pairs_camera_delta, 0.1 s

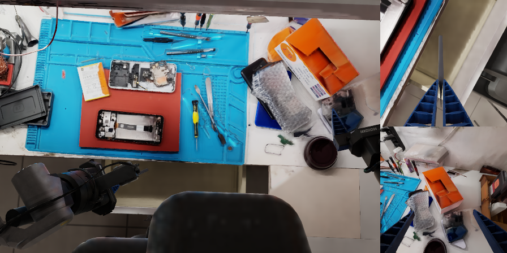R 342 -34 913, -17 -68 72, 98 -21 3, 101. L -183 140 1096, 33 -1 94, 43 89 -14, 7. Camera 1120, 0 -17 -99

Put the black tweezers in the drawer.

L: position x=+17 y=+14 z=+55 rotation rx=-1.2 ry=-4.3 rz=+10.9 grip=-7
